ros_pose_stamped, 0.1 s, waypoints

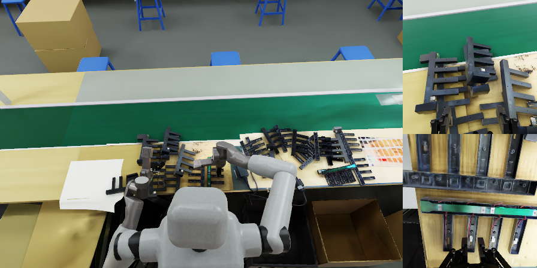R 435 -109 37, 0 2 -100, 100 -1 0, 15. L 466 231 176, 80 -12 -59, -15 -99 -1, 70. Camera -136 -14 1333, 55 -1 -83, -4 -100 -2
right_pose: {position: {x: 0.4352, y: -0.1087, z: 0.0366}, orientation: {x: -0.710, y: -0.705, z: -0.008, w: 0.008}}
right_gripper: {position: 0.0153}
left_pose: {position: {x: 0.4659, y: 0.2305, z: 0.1756}, orientation: {x: 0.888, y: -0.071, z: 0.453, w: 0.031}}
left_gripper: {position: 0.0702}

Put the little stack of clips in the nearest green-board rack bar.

right_pose: {position: {x: 0.5372, y: -0.0630, z: 0.0466}, orientation: {x: -0.855, y: -0.508, z: -0.096, w: 0.040}}
right_gripper: {position: 0.0168}
